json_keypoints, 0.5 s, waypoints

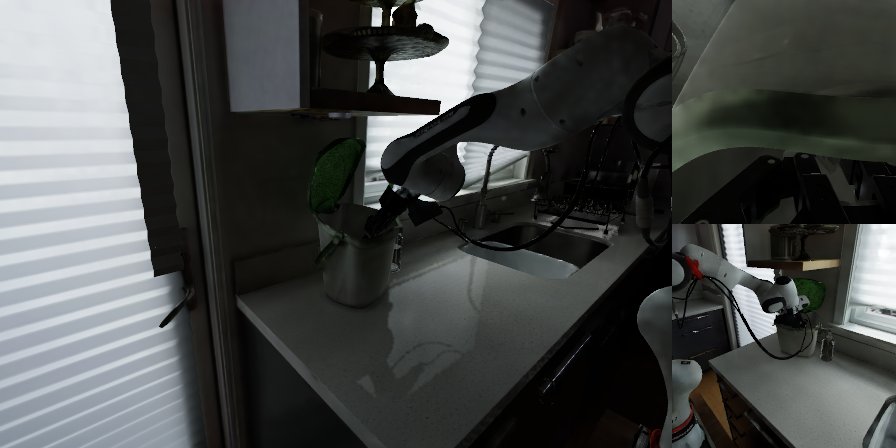R 681 14 419, 49 16 -86, -27 96 3, 20. Camera 50 610 720, 76 -58 -29, -60 -80 2
{"arm": {"points": [622.4, -4.7, 522.1, 686.6, -5.0, 418.7, 675.8, 34.0, 419.9]}}

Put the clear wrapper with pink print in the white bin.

{"arm": {"points": [674.9, 7.1, 487.9, 701.8, 1.1, 370.7, 698.7, 21.0, 370.6]}}
